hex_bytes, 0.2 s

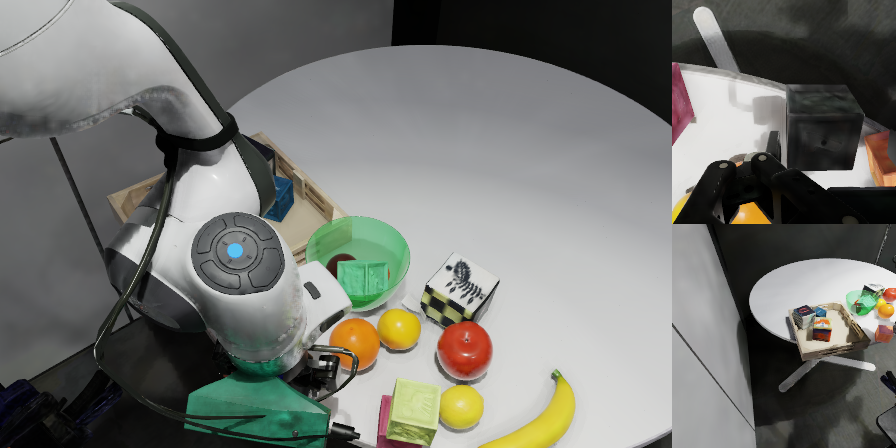R -65 683 373, 3 98 21, -98 0 17, 79. Camera 746, 0 73 69, 100 0 0

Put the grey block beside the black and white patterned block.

7FF80388E8008008001C5
